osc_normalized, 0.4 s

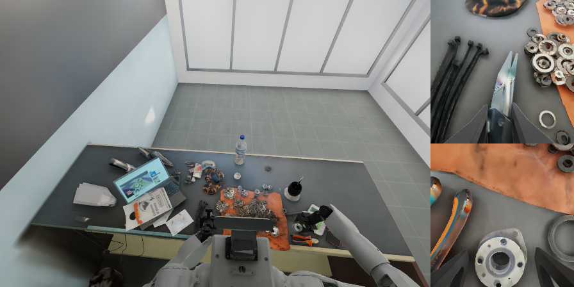R 382 -419 16, -12 53 -84, 97 24 1, 65. L 417 140 26, 76 0 -65, -2 -100 -2, 24. Camera -67 67 1247, 67 4 -74, 5 -100 -1

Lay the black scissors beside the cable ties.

[0.000, 0.000, 0.000, 0.000, 0.000, 0.000, -0.47, -0.006, -0.009, -0.046, -0.002, 0.002, -0.004, 1.00]
